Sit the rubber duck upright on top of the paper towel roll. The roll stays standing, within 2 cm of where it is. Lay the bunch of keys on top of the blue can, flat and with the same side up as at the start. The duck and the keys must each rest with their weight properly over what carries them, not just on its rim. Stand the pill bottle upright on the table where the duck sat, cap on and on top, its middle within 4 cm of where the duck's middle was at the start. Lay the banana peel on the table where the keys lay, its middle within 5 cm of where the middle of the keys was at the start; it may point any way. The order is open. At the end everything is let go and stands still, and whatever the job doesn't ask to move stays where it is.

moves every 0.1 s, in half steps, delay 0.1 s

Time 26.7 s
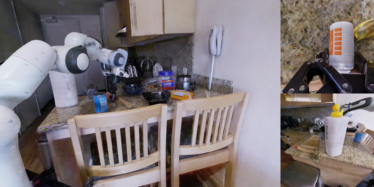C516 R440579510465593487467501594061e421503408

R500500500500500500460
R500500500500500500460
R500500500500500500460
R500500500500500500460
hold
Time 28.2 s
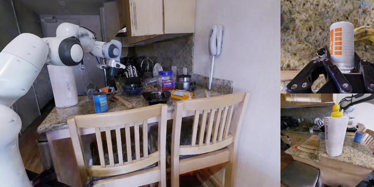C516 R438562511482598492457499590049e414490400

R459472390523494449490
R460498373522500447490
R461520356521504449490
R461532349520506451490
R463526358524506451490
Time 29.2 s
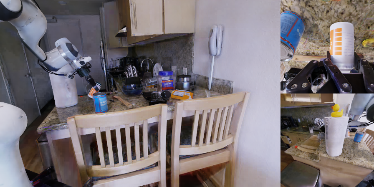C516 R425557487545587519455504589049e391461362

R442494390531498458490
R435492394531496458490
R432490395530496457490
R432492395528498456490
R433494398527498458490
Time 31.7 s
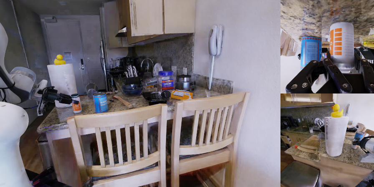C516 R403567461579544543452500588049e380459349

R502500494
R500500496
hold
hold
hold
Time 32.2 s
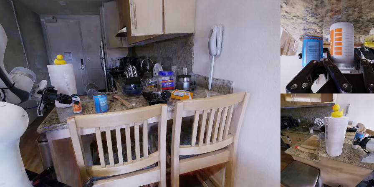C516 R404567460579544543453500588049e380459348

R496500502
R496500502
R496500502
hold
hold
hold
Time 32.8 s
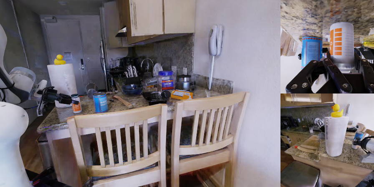C516 R403567461579544543452500588049e380459348

hold
hold
R500498500498500499528
R500496500498500499528
R500496500498500499528
R500498500498500499521
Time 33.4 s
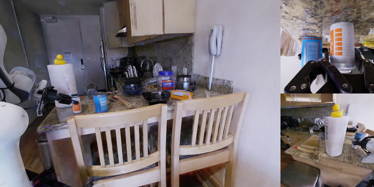C516 R403567461579544543452499588060e380459347

R500498500498500499512
hold
hold
hold
R495466497496500502500
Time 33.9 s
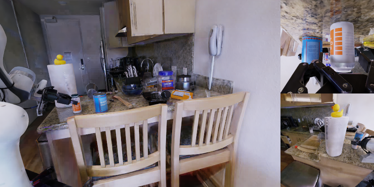C516 R403567461579544543452500588077e380459346

R490434494496500507500
R483392494493498515500
R480360494494496517500
R497360508490484522500
R515374521488474526500
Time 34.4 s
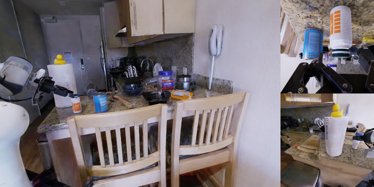C516 R401554460575553540452501588077e379459335

R541420536485464524500
R558462547483460523500
R565496554482456521500
R564514555478456519500
R562520559476456518500
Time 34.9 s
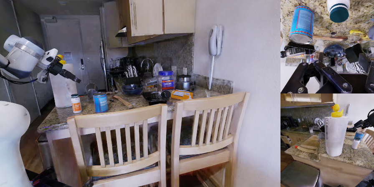C516 R410537468552568552430499572077e384460323

R559522564476456515500
R559520571474454514500
R559520578474454514500
R561518582472454511500
R563518583471454508500
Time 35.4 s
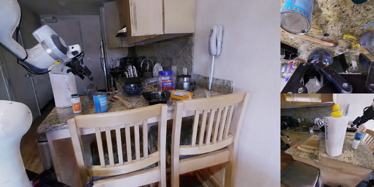C516 R420537476529579554414498550077e393459329

R563522583471454505500
R563526580469456504500
R560536574467456500500
R555542571465456499500
R549554565464454496500
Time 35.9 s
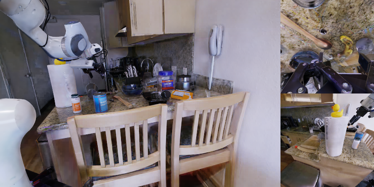C516 R431539487508587549403496523077e399459344

R547564561463454495500
R544578557462454492500
R542588553462456490500
R541600548462456490500
R541602540463460488500
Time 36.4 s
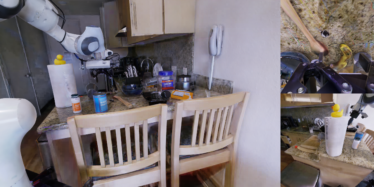C516 R437548495495594533400498492077e396462364

R537584531470470491500
R533576526472476492500
R526566522475478494500
R524560518477480495500
R524556515479482496500
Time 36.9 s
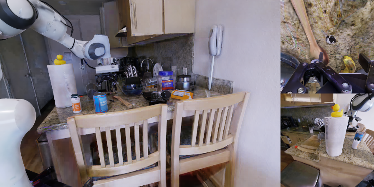C516 R441560499495598520404501472077e393468381

R520548510481488497500
R518544509483492496500
R516540508483492496500
R515540507485492498500
R516540505485494498500
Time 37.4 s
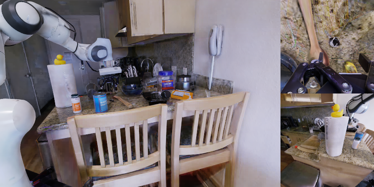C516 R443565501496599514407502463077e393472387

R517540504485494498500
R516538501485494498500
R514532500485498498500
R513528499487500499500
R513524499488502500500
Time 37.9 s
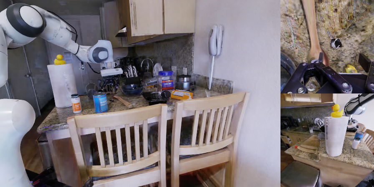C516 R443568502497599511409502459077e393474390

R512522496488502500500
R512522496488502500500
R512522496488502500500
R511520498491502499500
R510516499494502498500
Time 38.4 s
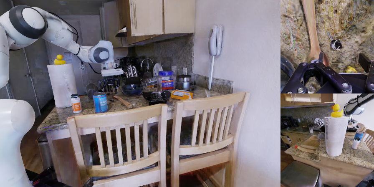C516 R444570502496600508409500459077e394475392

R506508499
hold
R498496499
R498494499
R498496496
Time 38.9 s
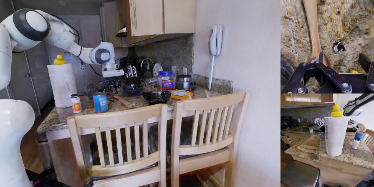C516 R445572502497600506409499459077e394477394

R498498496
R498498496
R498498496
R498498496
R498498496
R498498496
R498498496
R498498496
R498498496
R498498496
R498500496
R498502496
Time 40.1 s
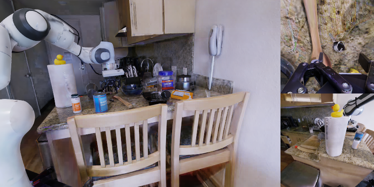C516 R445571502497600506408500460077e394477394

R498502496
hold
hold
hold
hold
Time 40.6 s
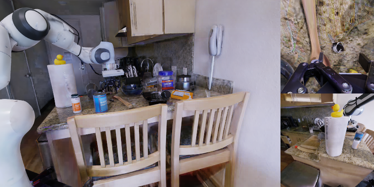C516 R445571501496600506408499460077e394477393

hold
R502506501501498498474
R502512501501498498474
R501514503501498498477
R502516504501496498486
R503518507
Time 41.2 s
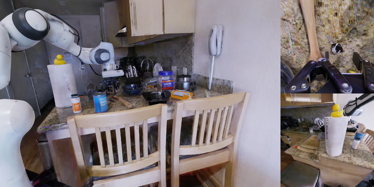C516 R444572501496600505409498460053e394477393

R505518508504494498500
R508520510504494498500
R510524511504494498500
R510522511504494498500
R511524512504494498500
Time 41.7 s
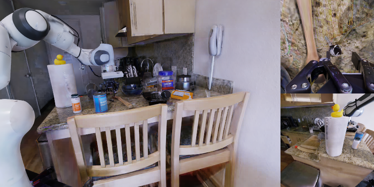C516 R443574500496600504409498458050e394477393

R512526515504494498500
R512524515504494498500
R514526516504496498500
R515530517504496498500
R515528517504496498500
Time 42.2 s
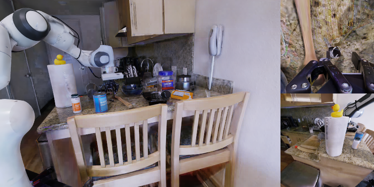C516 R443577499496600504410498457050e394477393

R515530517504496498500
R514532519504496498500
R514530519504496498500
R514530519506496499500
R514528519506498499500
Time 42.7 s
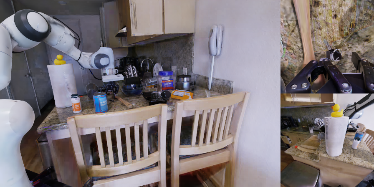C516 R443580499496600504410498456050e394477394

R514524519506498499500
R513520520
R511516519
R511516519
R511516519
R511514519
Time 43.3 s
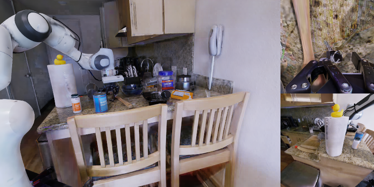C516 R443581499497600504411499455050e394478395

R511514516
R507510514
R505504510
R502498508
R500498507
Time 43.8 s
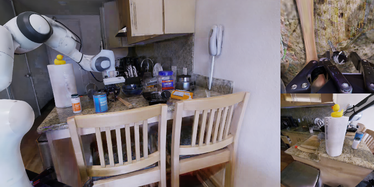C516 R445583501496600506411500455050e395479396

R501498506
hold
hold
hold
hold
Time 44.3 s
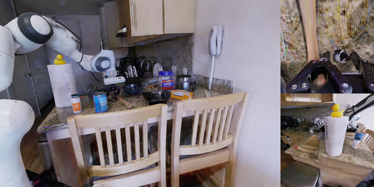C516 R445583502497600506411500455050e395479396

R498498496
R498498496
R497498498
R497498498
R498498496
R498498496
R498498496
R498498496
R498498496
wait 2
R499498497500500500460
R499496497500500500460
R499498497500500500460
R499500497500500500463
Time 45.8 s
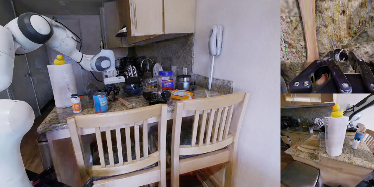C516 R445583502496600506411500454035e395479396

R500502496500500500468
R499502497500500500468
R499502497500500500468
R499502497
R500478496
R500454496
R501414484
R502378475
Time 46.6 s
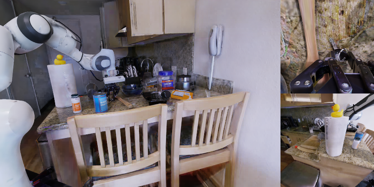C516 R444579501496600506411499454032e395477394

R504352460499498497490
R503340447
R496352424499498497490
R489366405
R484408395499498497490
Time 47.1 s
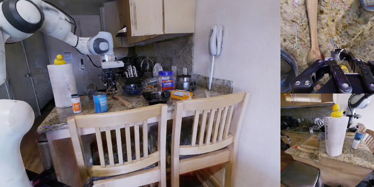C516 R445555494496600506412499452032e396470383

R476442389
R473468390
R474486414
R473494416500498500490
R475498413
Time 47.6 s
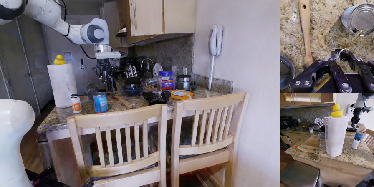C516 R443543477496600505413499451032e398462364

R474500407
R476498426
R477514440
R480528457506498499490
R484540469507498497490
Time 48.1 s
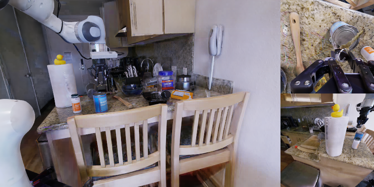C516 R440544462495600503413497451032e399459350

R488542478505500496490
R493534486506500494490
R496528495506500494490
R497522501508500495490
R500520504507502497490
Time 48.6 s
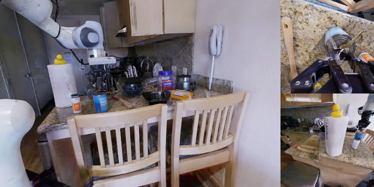C516 R439550457495600503414497450032e400458345

R500518507505502496490
R502518508505502496490
R504518509505502496490
R504514509505502496490
R505510510505502496490
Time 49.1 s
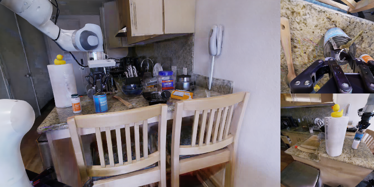C516 R438553457495600503414497449032e400458345

R505506510505502496490
R506504513505502496490
R506504513505502496490
R505504510505502496490
R505504508
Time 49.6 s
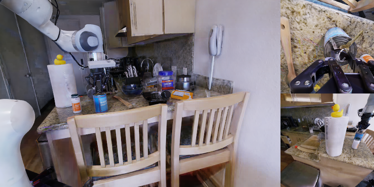C516 R438554457495600504414498450032e400458345

R504504505
hold
hold
hold
hold
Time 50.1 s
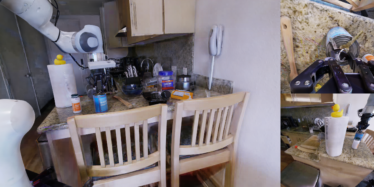C516 R439554458497600506413500450032e400458345

R497498501500500500533
R499496502500500500533
R500496500500500500533
R500496500500500500524
R501496498500500500515
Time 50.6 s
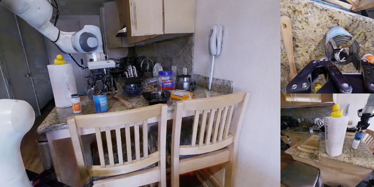C516 R438554458497600506413500450054e400458345

R500496500500500500506
R500496500
hold
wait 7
R500470500
R500442500
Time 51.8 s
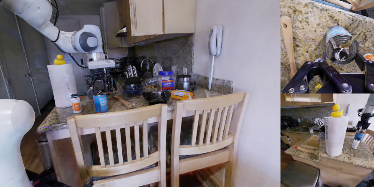C516 R438554458497600506413501450065e400458345

R492442528502498504500
R483452553506498506500
R477474559505498508500
R473502573505496510500
R474522585505496510500
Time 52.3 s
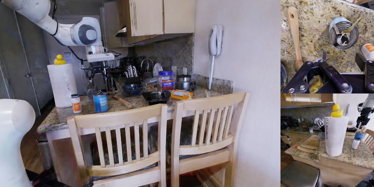C516 R436544465495599512413502450065e399459347

R477534595506494509500
R483540605509494508500
R485542609510494506500
R488540608510494506500
R488540608510494506500
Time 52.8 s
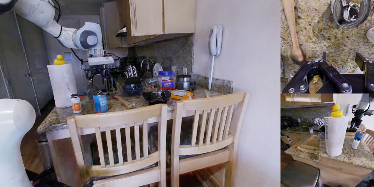C516 R431548479490598517414500449065e397460357

R484540611510494506500
R485540609510494506500
R484542611510494506500
R483544612512494508500
R485546609513494506500
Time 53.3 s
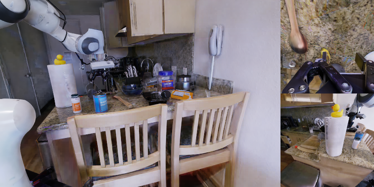C516 R426553497485596523415499447065e394464372

R487548606511494505500
R492546597508494505500
R496542588508496505500
R501538577508496505500
R503532562507496504500
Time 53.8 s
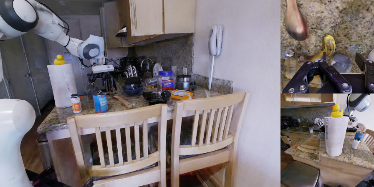C516 R422557510483595527416500446065e392469382

R504530553506498506500
R504528545506498506500
R504526543506498506500
R504526538504496505500
R504526538504496505500
